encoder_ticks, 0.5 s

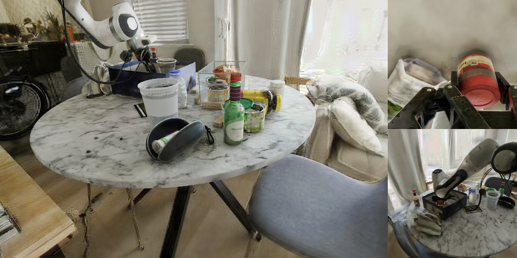R joints 12 53 0 -77 -20 143 55, 782 141 40, 26 -14 -95, 48 88 0, 45. Camera 93 -643 277, 69 56 -46, 61 -79 -6
2189,2656,2047,1175,1826,3671,2669,45

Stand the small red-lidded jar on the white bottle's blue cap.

2203,2484,2056,1068,1836,3604,2668,5
